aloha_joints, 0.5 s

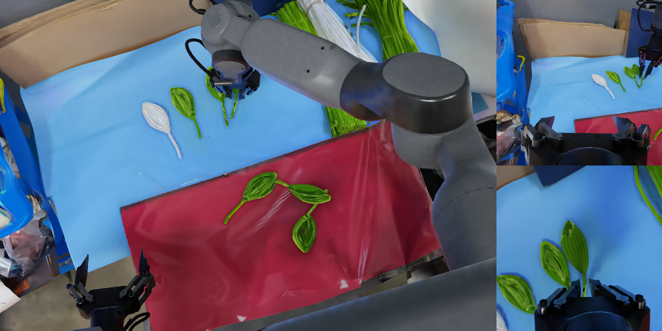R joints -4 81 -61 38 143 -31 55, 549 -83 11, 0 1 -100, -36 -93 -1, 14. L joints 114 -72 -26 -123 -13 14 -3, 286 194 162, 79 -15 -59, -15 -99 4, 88. Camera 123 14 1188, 23 -7 -97, -28 -96 0
[1.985, -1.264, -0.452, -2.144, -0.228, 0.240, -0.060, 1.00, -0.073, 1.406, -1.058, 0.670, 2.503, -0.539, 0.956, 0.15]

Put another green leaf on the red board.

[1.985, -1.264, -0.452, -2.144, -0.228, 0.240, -0.060, 1.00, -0.073, 1.412, -1.061, 0.660, 2.502, -0.538, 0.954, 0.00]
